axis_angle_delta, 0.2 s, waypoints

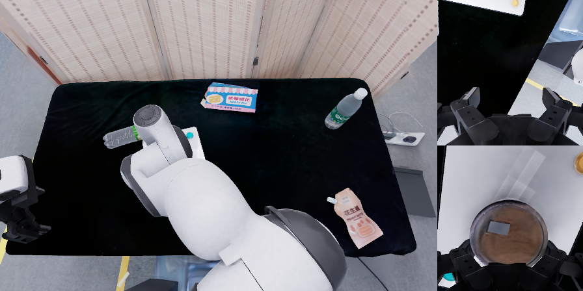R 519 193 38, 0 0 -100, -57 82 0, 85. L 284 409 308, -3 -2 -100, -86 -51 3, 85. Camera 245 -6 859, 39 4 -92, 8 -100 -1

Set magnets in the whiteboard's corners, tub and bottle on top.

right position: 0.0 0.1 0.1; rotation: 0.79 0.04 0.61 0.2; gripper: 8.5
left position: 0.0 0.0 0.0; rotation: 0.05 -0.31 0.95 0.1
